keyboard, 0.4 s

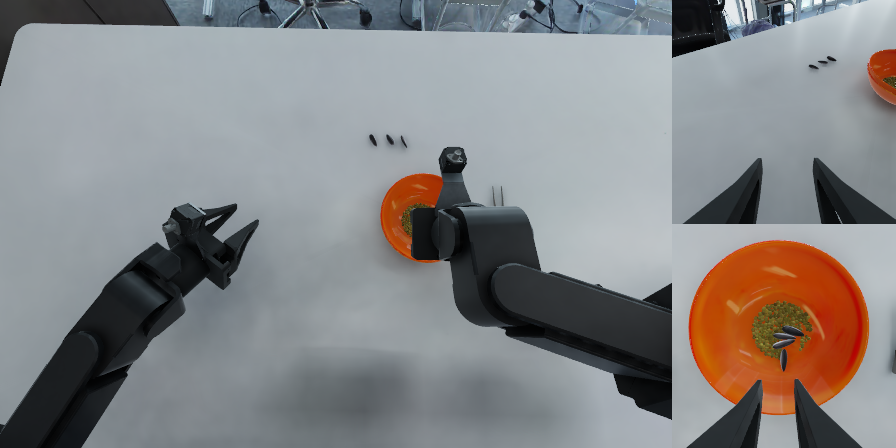R 145 469 89, 0 98 21, 100 0 2, 24. L -143 452 105, 52 47 72, 81 0 -59, 39. Camera 552, 0 98 21, 100 0 0

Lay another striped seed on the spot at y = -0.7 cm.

R> d3 f36 w3
